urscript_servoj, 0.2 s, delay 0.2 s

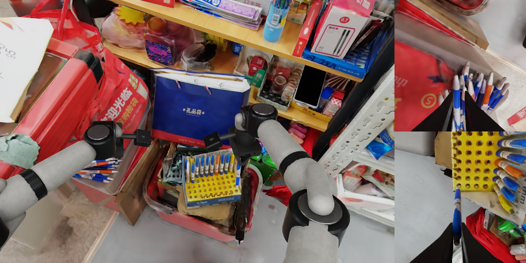R joints -65 27 -72 -52 -2 4 -83, 490 -221 101, -32 -1 -95, 93 18 -32, 8. L joints -50 25 -60 -80 -24 47 -71, 522 148 76, 4 8 -100, -99 -10 -4, 11. Camera 101 -82 970, 49 -1 -87, 1 -100 2
servoj([-1.1329, 0.4783, -1.2626, -0.9038, -0.0342, 0.0738, -1.4560]) # right
rq_move(232) # right
servoj([-0.8685, 0.4438, -1.0508, -1.3987, -0.4207, 0.8252, -1.2391]) # left
rq_move(223) # left

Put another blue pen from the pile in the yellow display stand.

servoj([-1.1221, 0.4796, -1.2678, -0.9075, -0.0355, 0.0779, -1.4421]) # right
rq_move(249) # right
servoj([-0.8391, 0.4088, -1.0403, -1.3476, -0.4470, 0.7937, -1.2163]) # left
rq_move(224) # left
